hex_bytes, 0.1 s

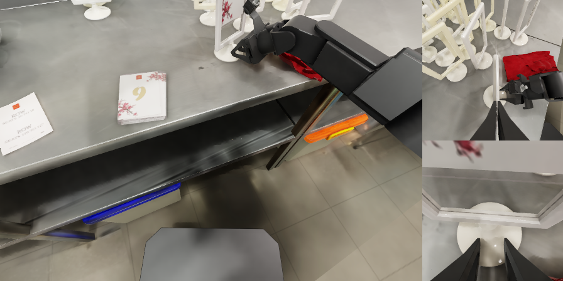R 85 348 510, -63 59 50, 62 0 79, 28. L 33 120 499, 50 69 52, 73 -2 -68, 1. Base. Camera 366, 2 87 50, 100 -2 0

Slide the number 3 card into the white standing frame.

800800800800800800B3C7ED804815800800800FFF800800800
